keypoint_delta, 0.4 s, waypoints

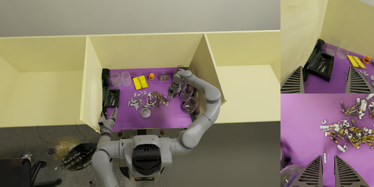R 299 1310 653, 0 100 0, -82 0 57, 33. L -250 1195 459, -5 39 92, 94 -30 18, 119. Camera 1352, 0 89 46, 100 0 0

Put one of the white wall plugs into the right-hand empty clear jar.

R513511500504500497497501502
